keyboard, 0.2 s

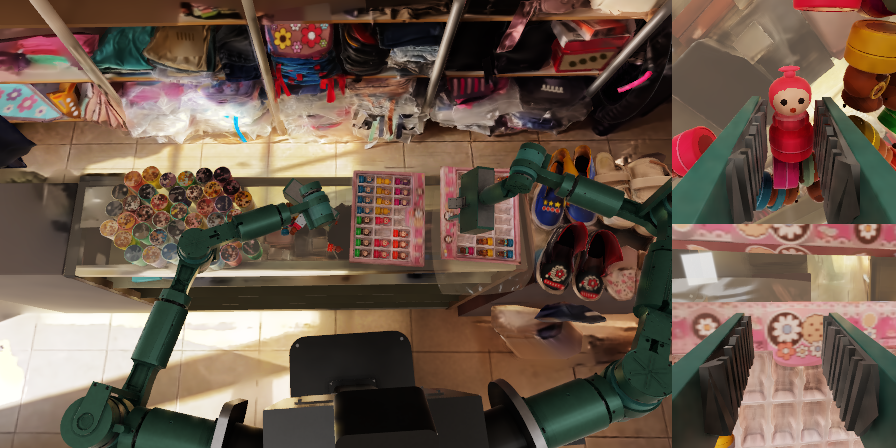R 309 1171 407, -21 97 14, 6 -13 99, 34. L -79 1251 426, -5 99 14, -79 -13 60, 23. Camera 1272, -1 95 30, 100 1 0

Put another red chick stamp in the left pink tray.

L> d2 r1 s1 x5
